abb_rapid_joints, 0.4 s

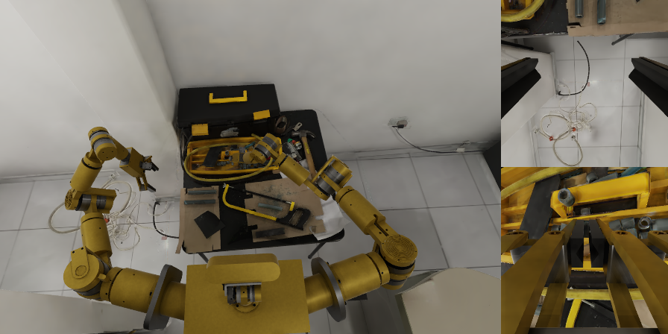R joints -23 96 47 -46 28 73 55, 600 38 96, 45 28 -85, 0 -95 -32, 5. L joints 9 52 -45 -84 -84 119 33, 460 387 194, -1 -21 -98, -100 2 0, 90. Camera -102 -21 1358, 46 -1 -89, -6 -100 -1
T_ROB_R: MoveAbsJ [-22.7,95.5,46.5,-45.8,28.0,73.4,54.7], vmax, fine, tool0;
T_ROB_R: g_MoveTo 5.2;
T_ROB_L: MoveAbsJ [8.5,51.6,-44.6,-84.2,-84.5,119.1,32.7], vmax, fine, tool0;
T_ROB_L: g_MoveTo 89.7;

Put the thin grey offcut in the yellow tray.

T_ROB_R: MoveAbsJ [-23.6,96.4,46.9,-41.4,27.3,69.3,53.3], vmax, fine, tool0;
T_ROB_R: g_MoveTo 0.0;
T_ROB_L: MoveAbsJ [8.7,51.8,-44.4,-84.3,-84.4,118.9,32.7], vmax, fine, tool0;
T_ROB_L: g_MoveTo 91.0;
